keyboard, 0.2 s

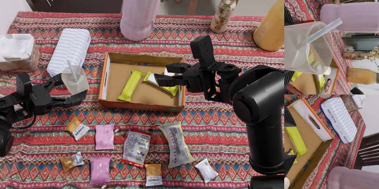R 79 688 396, -61 64 46, 71 19 68, 54. L -205 750 382, 73 39 57, 62 0 -79, 71. Camera 877, 1 91 42, 100 -1 0

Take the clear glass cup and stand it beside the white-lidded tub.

R> d7 f1 w4 k3 e6 l2 x1 L> a29 f1 w1 q5 x41
